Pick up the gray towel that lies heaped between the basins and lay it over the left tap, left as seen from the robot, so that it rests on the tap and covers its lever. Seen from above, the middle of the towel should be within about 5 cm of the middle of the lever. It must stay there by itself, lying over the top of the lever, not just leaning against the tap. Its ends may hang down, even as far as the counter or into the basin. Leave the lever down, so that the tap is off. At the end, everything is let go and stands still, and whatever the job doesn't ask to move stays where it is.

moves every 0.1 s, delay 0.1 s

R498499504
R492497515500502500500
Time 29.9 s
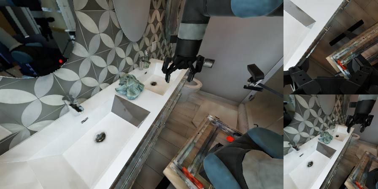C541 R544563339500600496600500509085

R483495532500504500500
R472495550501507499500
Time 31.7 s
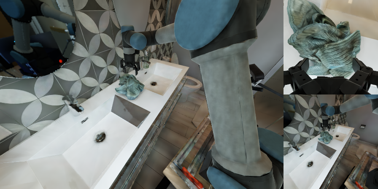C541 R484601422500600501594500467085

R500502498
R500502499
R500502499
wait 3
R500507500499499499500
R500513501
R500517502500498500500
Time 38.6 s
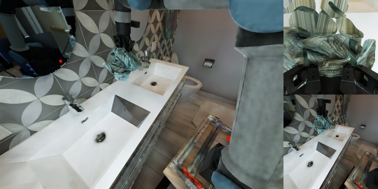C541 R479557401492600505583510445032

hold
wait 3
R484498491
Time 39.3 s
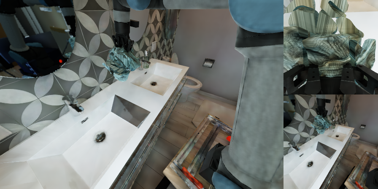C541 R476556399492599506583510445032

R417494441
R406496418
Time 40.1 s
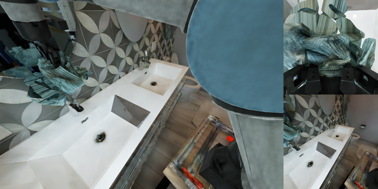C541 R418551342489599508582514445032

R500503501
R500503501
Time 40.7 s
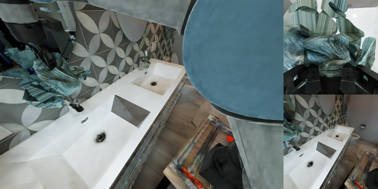C541 R417552340489599508582513445032

hold
hold
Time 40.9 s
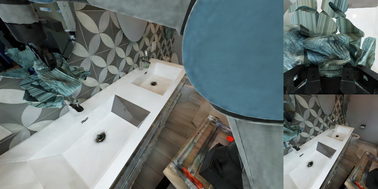C541 R417552340489599508582513445032

hold
R499506501
R499512502499500499490
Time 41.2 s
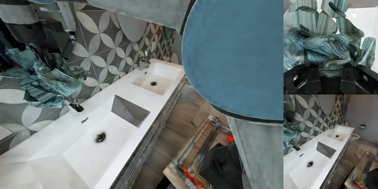C541 R417552340489599508582513445032

R498517502498500498490
R498517502498500498490
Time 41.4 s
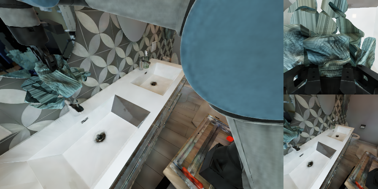C541 R417554341490599507582512445032

R497517501498500498490
R498516502499500498490
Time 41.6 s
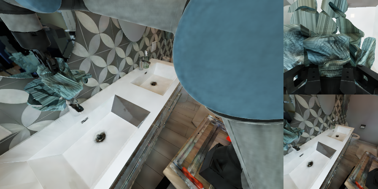C541 R417558341491599506583510445032

R498517502498500497490
R498513502
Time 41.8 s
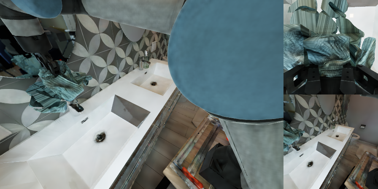C541 R416561341493600505583509445032

R498514501
R498514502499500498490
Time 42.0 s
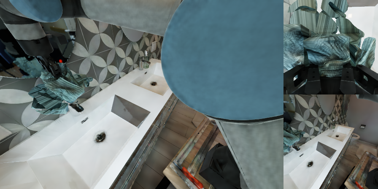C541 R416563342494600504583507444032

R498517502
R498516502498500497490
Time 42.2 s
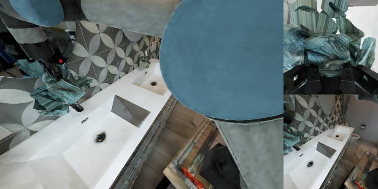C541 R416566342495600504583506444032

R498516502
R498516503498500498490
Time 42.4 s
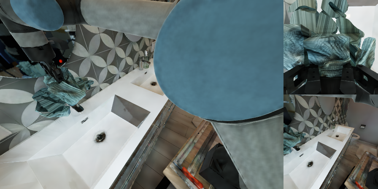C541 R415569342497600503583504444032

R498516503498500498490
R499514502
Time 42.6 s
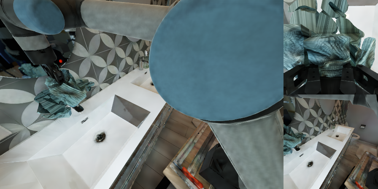C541 R415572343498600502583503444032

R499512501499500498490
R499511502
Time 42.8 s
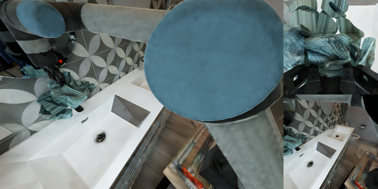C541 R415574343500600501583501444032

R499511502499500498490
R499509502
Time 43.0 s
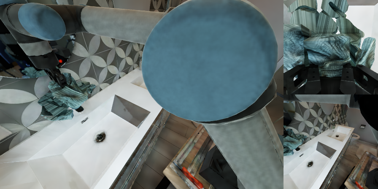C541 R415576343501600501583500444032

R499508501499500499490
R499508501499500499490
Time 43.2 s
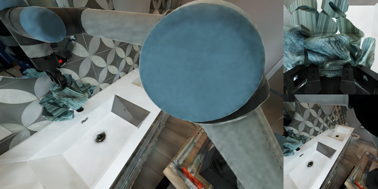C541 R414578344501600500583499444032

R499508501
R499507501
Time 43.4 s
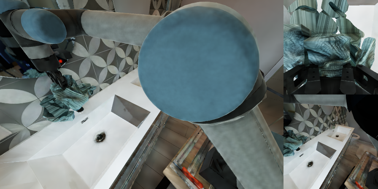C541 R414579344502600500583498444032

R499506501499500499490
R500506501
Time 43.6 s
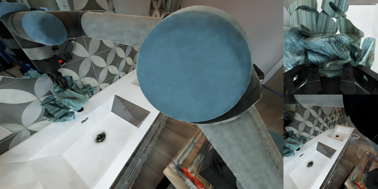C541 R414580344502600499583498444032

R500506501
R500504501
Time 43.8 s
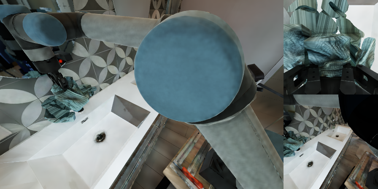C541 R414581344503600499583497444032

R499504501
R499504501
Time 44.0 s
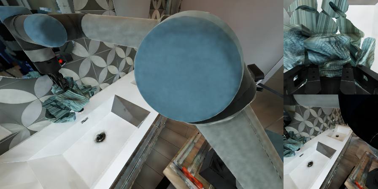C541 R414582344503600499583497444032

R500504501499500499490
R500504500
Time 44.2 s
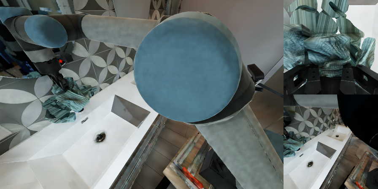C541 R414582345503600499583496444032

R500504500
R499503500
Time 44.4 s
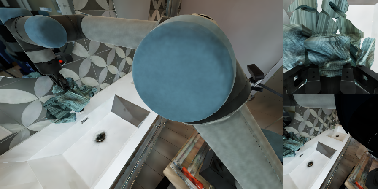C541 R414583345504600498583496444032

R500503500
R500504500
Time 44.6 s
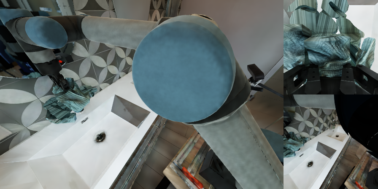C541 R414583345504600498583496444032

R500504500
R499502501499500500490
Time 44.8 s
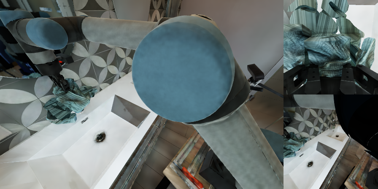C541 R414584345504600498583495444032

R500502501
R500503501
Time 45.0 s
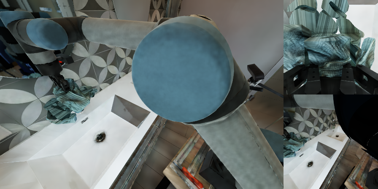C541 R414584345504600498583495444032

R500503500
hold
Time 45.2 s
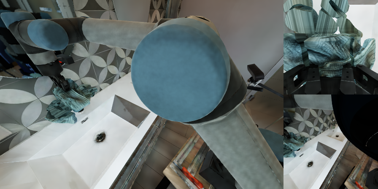C541 R414585345504600497583495444032

hold
hold
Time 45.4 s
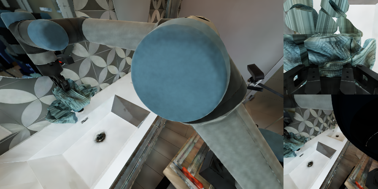C541 R414585345504600497583495444032

hold
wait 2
R500500500500500499540
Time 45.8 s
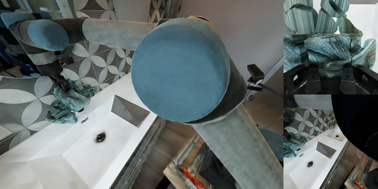C541 R414585345504600497583495444032

R500499500500500499540
R500499500500500499540
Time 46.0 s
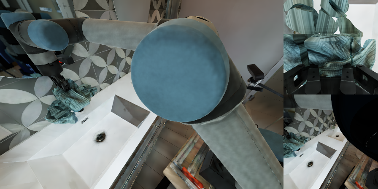C541 R414585345505600497583494444037

R500499499500500500540
R500499500500500500531
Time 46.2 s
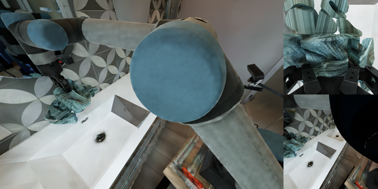C541 R414585345505600497583494444060

R500499500500500500519
R500498500500500500506
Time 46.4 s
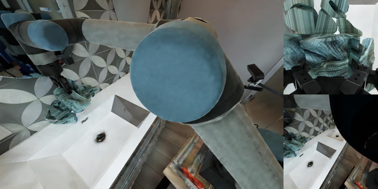C541 R414585345505600497583494444082

hold
hold
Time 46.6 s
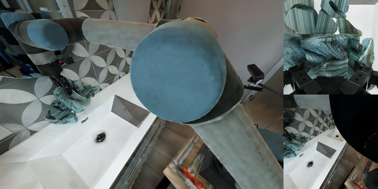C541 R414585345505600497583494444085

hold
R503481497501500502500
R513441490505500507500
R525406483507500511500
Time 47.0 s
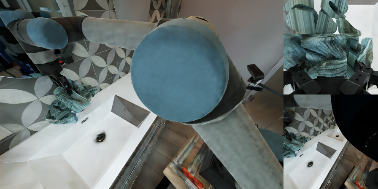C541 R414581345504600498583496444085

R527411482507500511500
R516451490504500506500
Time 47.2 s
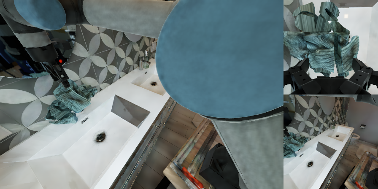C541 R419564342497600503583504444085

R505486496
hold
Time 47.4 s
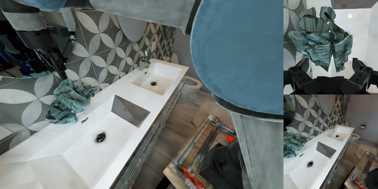C541 R422556340493600505583508445085

hold
hold
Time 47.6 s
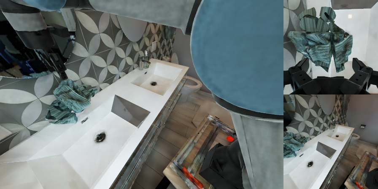C541 R422557340493600505583508445085

hold
hold
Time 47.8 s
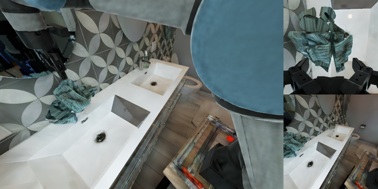C541 R422557340493600505583508445085

hold
hold
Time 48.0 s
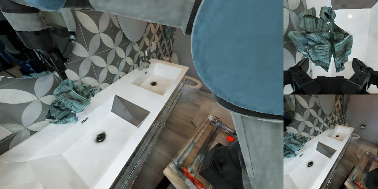C541 R422557340493600505583508445085

hold
hold
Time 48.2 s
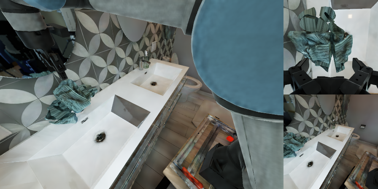C541 R422557340493600505583509445085

hold
hold
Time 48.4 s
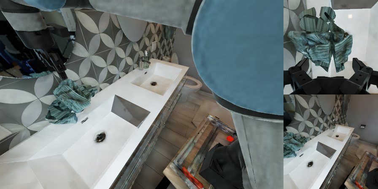C541 R422557340493600505583509445085

hold
hold
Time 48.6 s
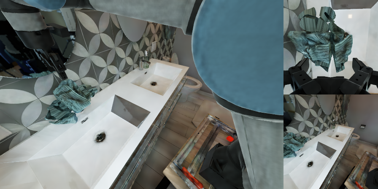C541 R422556340493600505583509445085

done
